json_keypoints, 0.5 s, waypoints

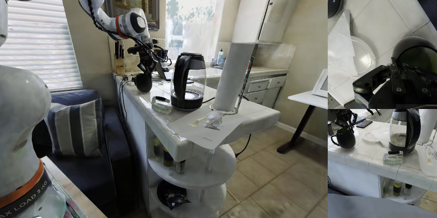R 663 162 419, 7 -19 -98, -36 91 -20, 6. Camera 26 -379 579, 75 51 -42, 57 -82 2
{"arm": {"points": [655.5, 184.8, 536.2, 668.0, 150.1, 421.2, 658.7, 173.8, 416.0]}}

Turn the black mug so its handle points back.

{"arm": {"points": [664.8, 192.0, 546.0, 698.8, 183.8, 430.7, 679.7, 188.2, 426.5]}}
